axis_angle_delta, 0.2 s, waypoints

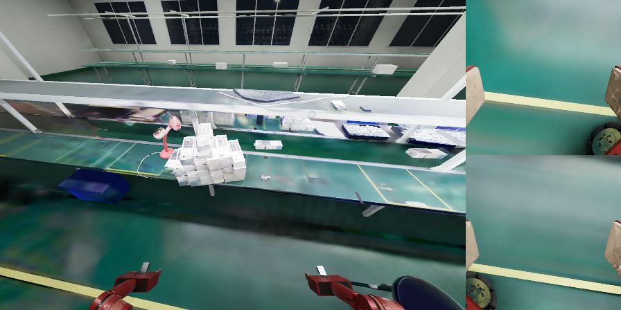R 427 -409 -211, 33 0 -95, 2 -100 1, 74. L 438 405 -202, 35 0 -94, -1 -100 -1, 74. Base. Camera 357 0 666, 74 0 -68, 0 -100 0

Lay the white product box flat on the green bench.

right position: 0.1 0.0 0.0; rotation: -0.28 -0.94 0.17 0.1
left position: 0.0 0.0 0.0; rotation: 0.09 1.00 -0.02 0.1
base: 0.8 0.5 1.2
